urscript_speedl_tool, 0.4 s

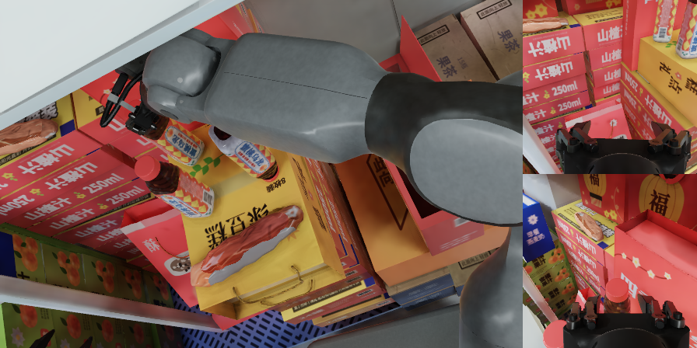R -472 672 416, -67 67 31, 42 0 91, 56. L -710 851 74, 14 58 80, 99 0 -17, 89. Camera 890, -34 87 35, 93 36 0

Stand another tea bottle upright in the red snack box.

speedl(in_tool([0.001, -0.001, -0.001, 0.00, 0.00, 0.00]), a=5) # right
rq_move(95) # right
speedl(in_tool([0.000, 0.000, 0.000, 0.00, 0.00, 0.00]), a=5) # left
rq_move(0) # left
